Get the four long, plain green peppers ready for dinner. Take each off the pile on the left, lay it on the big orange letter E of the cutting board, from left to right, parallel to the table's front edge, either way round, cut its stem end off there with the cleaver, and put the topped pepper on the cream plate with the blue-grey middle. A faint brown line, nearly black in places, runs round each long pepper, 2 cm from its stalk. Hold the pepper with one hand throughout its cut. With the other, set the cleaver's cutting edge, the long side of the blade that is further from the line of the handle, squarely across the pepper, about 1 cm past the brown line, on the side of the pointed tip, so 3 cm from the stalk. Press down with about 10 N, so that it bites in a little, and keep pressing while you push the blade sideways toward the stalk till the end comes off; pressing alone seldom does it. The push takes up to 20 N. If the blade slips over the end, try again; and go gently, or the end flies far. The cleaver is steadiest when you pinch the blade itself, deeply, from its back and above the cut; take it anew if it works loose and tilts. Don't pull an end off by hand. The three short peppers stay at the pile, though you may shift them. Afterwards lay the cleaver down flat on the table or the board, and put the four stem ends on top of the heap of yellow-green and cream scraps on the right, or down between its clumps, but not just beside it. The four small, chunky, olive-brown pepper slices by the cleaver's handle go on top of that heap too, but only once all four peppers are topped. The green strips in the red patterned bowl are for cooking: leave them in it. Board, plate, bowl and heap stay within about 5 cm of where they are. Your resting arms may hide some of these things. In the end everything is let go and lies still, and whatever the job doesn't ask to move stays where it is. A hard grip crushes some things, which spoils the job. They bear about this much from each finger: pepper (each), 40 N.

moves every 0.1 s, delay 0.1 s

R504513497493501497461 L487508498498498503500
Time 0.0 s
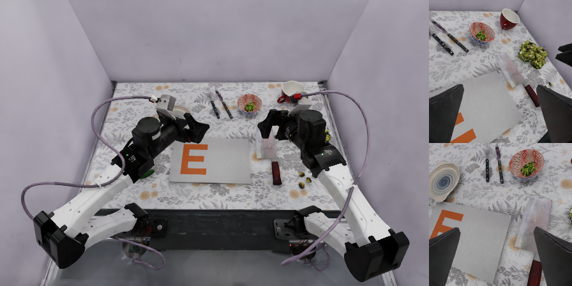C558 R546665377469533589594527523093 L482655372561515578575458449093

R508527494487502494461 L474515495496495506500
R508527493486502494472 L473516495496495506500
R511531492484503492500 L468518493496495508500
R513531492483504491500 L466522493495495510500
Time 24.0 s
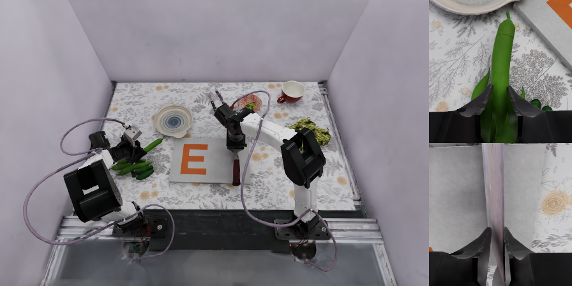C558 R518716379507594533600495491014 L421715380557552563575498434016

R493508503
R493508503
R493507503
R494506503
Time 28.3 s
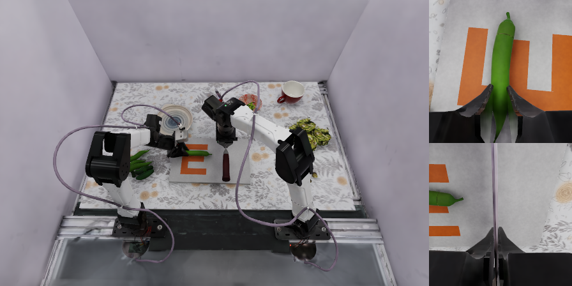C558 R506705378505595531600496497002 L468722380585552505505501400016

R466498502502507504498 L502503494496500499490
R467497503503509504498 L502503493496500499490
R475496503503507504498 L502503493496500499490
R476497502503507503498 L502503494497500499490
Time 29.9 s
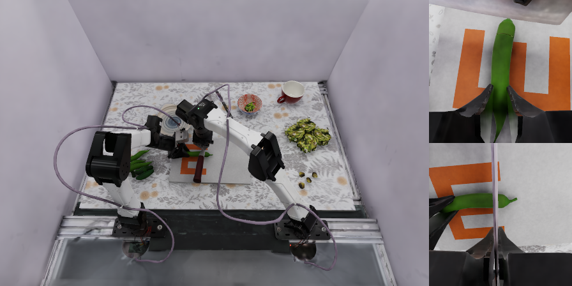C558 R485707378506595530599498486002 L468723379586551504506499400016

R493495503503502503498
R493495503503502503498
R494495503503502503498
R494495503503502502498
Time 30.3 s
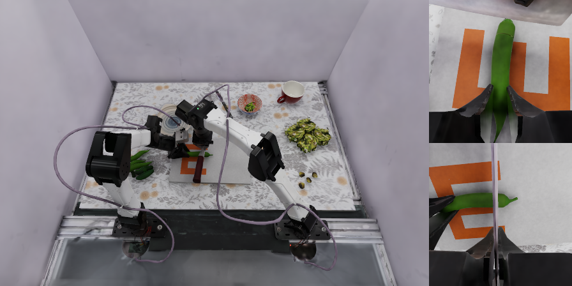C558 R485708378506595530599498486002 L468723379586551504506499400016

R494495503503501502498
R494495503502500502498
R497498502
R499501502
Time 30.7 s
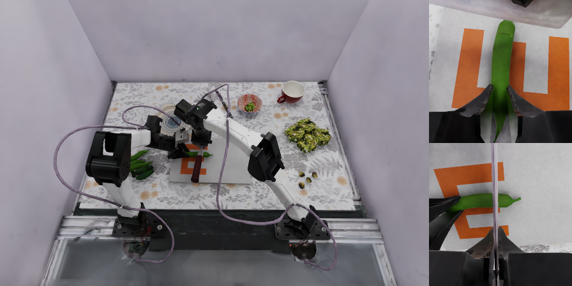C558 R484706379504595532599500485002 L468723379586551504506499400016

R500503501
R500503501
R500502501
hold
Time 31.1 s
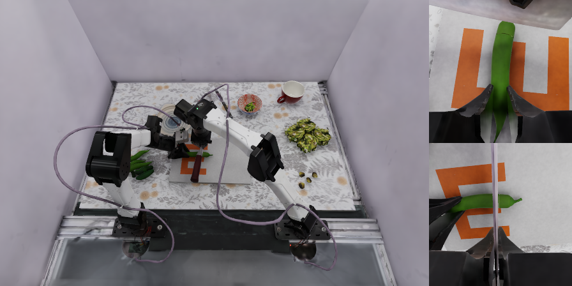C558 R484706379505595532599500485002 L468723379586551504506499400016

hold
R501498500
hold
hold
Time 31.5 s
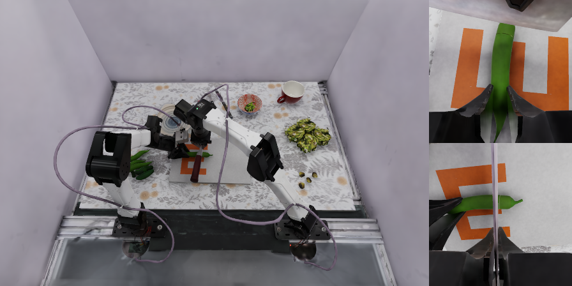C558 R483707379504595532599500485002 L468723378586551504506498400016

hold
R498504501500502500498
R495508503500503500498
R495513503500503500498
R497517502
R500518500
R500520500
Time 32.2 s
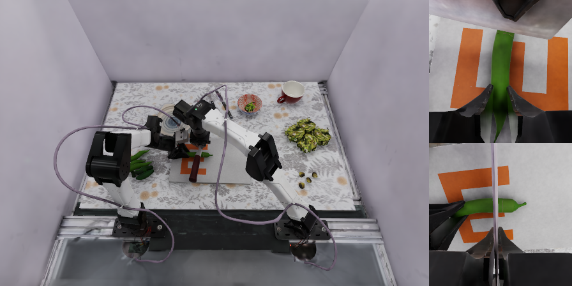C558 R482709380505595532599501483002 L468723378586551504506498400016

R500518500
R499514501
R499509501
R499507501
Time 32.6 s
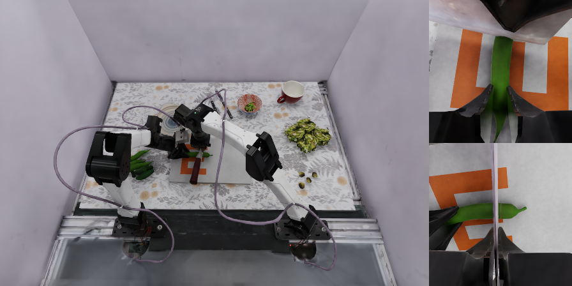C558 R483714379506595531599499483002 L468723378586551504506498400016

R503507501
R508507500501501500498
R512507499501501499498
R516507498500501497498
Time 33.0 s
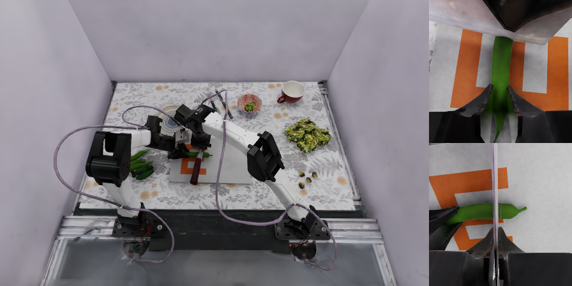C558 R483714379504595532599501483002 L468723378586551504506498400016

R519506497499501496498
R523506496498501494498
R528506495498501492498
R531505495497501491498
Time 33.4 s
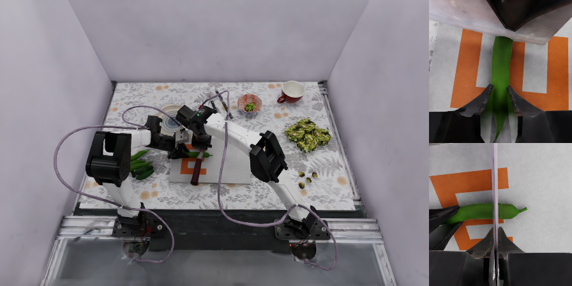C558 R483713379502594534599503483002 L468723378586551504506498400016

R535505495497501489498
R539504495497501487498
R539507495497501487498
R537507495497501488498
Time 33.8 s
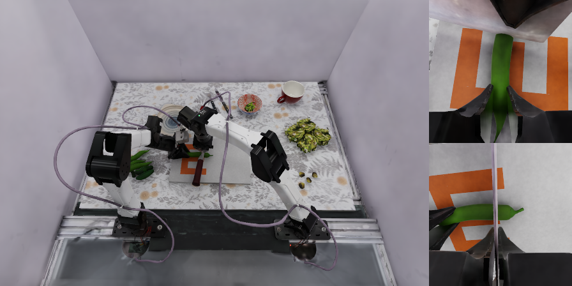C558 R485715379503594533599503483002 L468723378586551504505498400016

R539508495497501488498
R540509495497501487498
R539507495497501487498
R539504495496501487498
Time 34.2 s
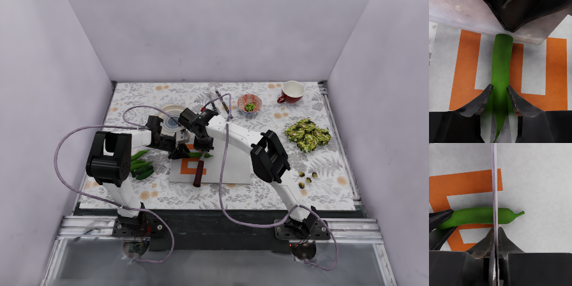C558 R485717379503594534599503483002 L469723378586551503505498400016

R530504496497501492498
R522504497498501498498
R514504498499501503498
R505502499499501508498
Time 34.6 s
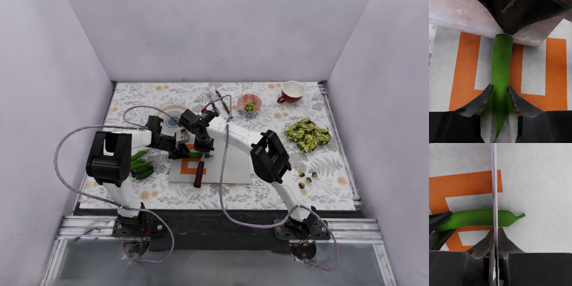C558 R485718379502594535598505483002 L469723378586551503505498400016

R509503499499501510498
R513504498499501512498
R516505497499500513498
R517505497499500513498
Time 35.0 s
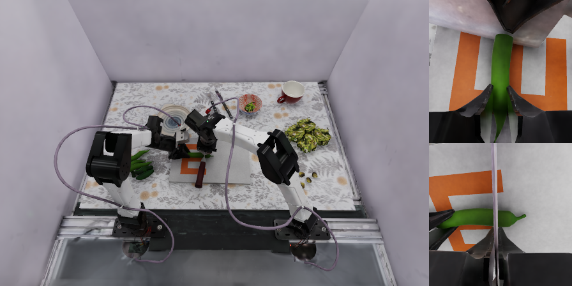C558 R486718379492593537597515483002 L469723378586551503505498400016

R518506498499500513498
R520507497499500512498
R522509497499500512498
R523509497499500511498
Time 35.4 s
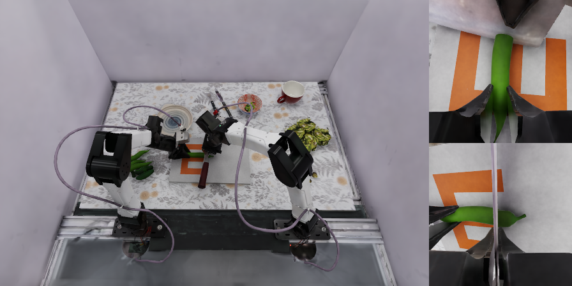C558 R487718378477589539593532484002 L469723378586551503504498400016

R521510497499500506498
R520509497
R511506498
R507506496
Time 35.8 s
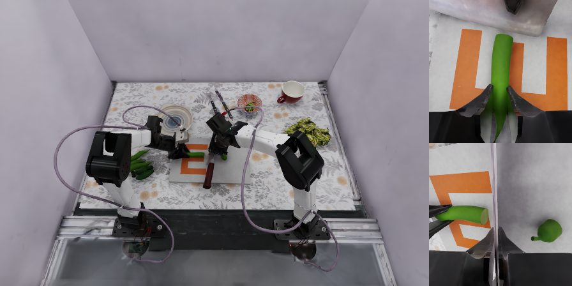C558 R492719378471587539591538482002 L469723378586551503505498400016

R507506496
R507506496
R501495496497498493498
R494484497496499485498
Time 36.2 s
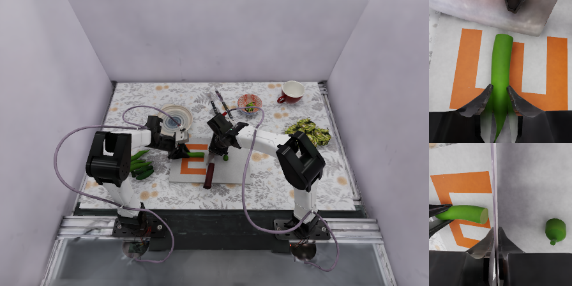C558 R492719378470587540590539483002 L469723378586551504505498400016

R492472498495499480498
R487462502498500481498
R500463495497499481498
R518468489496500479498
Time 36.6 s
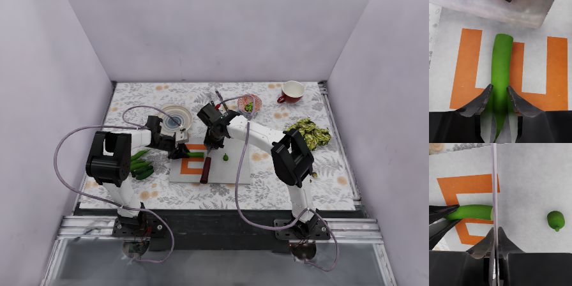C558 R489710380483591537595525483002 L469723378586551504505498400016

R523483489496501482498
R519494491497501486498
R510501494498501491498
R502500497499500495498
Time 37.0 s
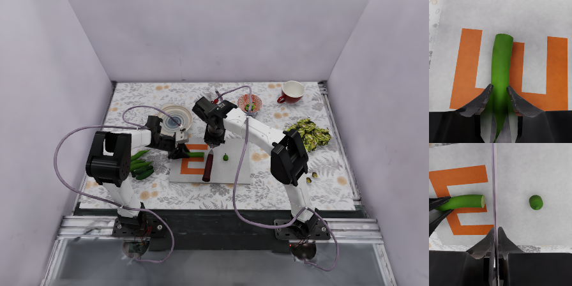C558 R495704378496594533598511482002 L469723378586551504505498400016

R496498501
R494495502
R493495502
R496498500
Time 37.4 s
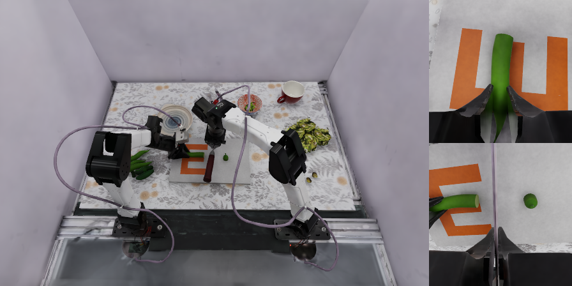C558 R495704378498595532598508482002 L469723378586551504505498400016

R497500499
hold
hold
hold
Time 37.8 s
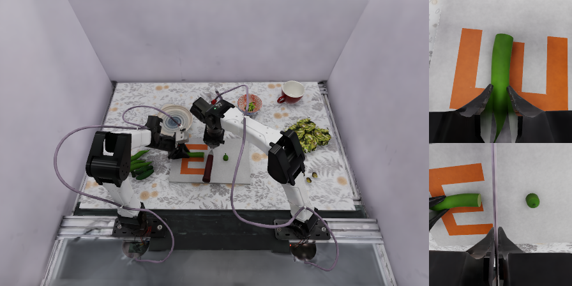C558 R494704378499594533598507483002 L469723378586551504505498400016

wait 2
R508499502500497498498 L498488501500498500490
R516500503500493495498 L495476501501497501490
R523500505500489492498 L491466503502495501490
R529501505499486490498 L490458506502494500490
R526501504499490492498 L486462520501492499490
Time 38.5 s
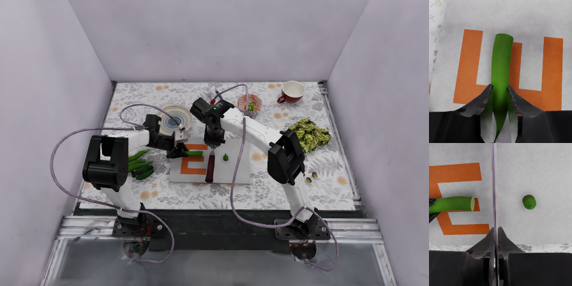C558 R496704378500594533599504489002 L467718378584553506507501400016

R522501503499494494498 L482467532500492499490
R516501500499497496498 L486478528499493499490
R513500498499498497498 L486489530498494499490
R512501498499498497498 L486499531496495499490
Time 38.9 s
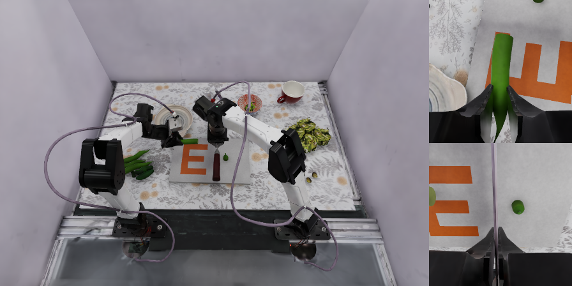C558 R499704379502595533600500495002 L462708386583553515514506401016

R511499498 L487501532496496499490
R508497500 L485499538499495499490
R504494500 L485497538500496499490
R501492500 L487496535500497498490
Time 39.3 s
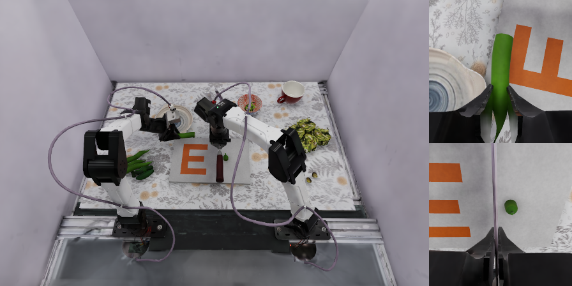C558 R502706378504595531600496497002 L458709396582555518519504402016

R500494500 L485497539501496498490
R499497500 L484498539501496498490
L486498535501497499490
R499503500 L485498538501496499490
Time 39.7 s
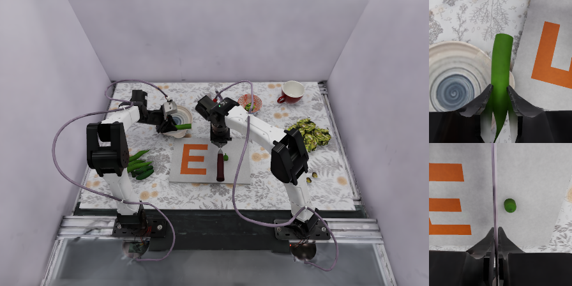C558 R502704379503595532600498497002 L454709407581555522523505403016

R499503500 L484498539501496499490
R499503500 L486498535501497499490
R499502500 L485500535500496498490
R499503500 L485501533499496498490
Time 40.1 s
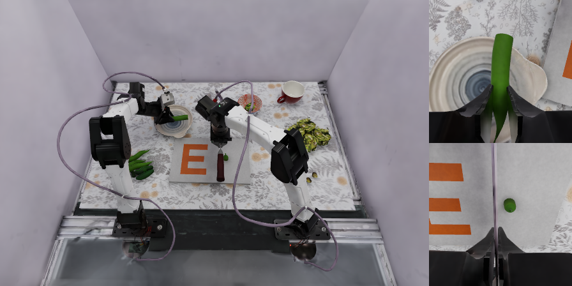C558 R502704378503595532600498497002 L450709419579555526526508404016

R499503500 L487501529499497498490
R499502500 L488502524499498498490
R499502500 L490503517498499498490
R499502500 L492502516498500497490
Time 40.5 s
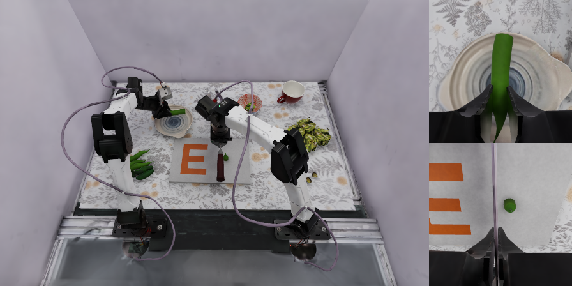C558 R502704378503595532600498497002 L447710427578556529529509405016

R499502500 L492504516
R499502500 L492506515
R499502500 L494510511
R499502500 L496514508
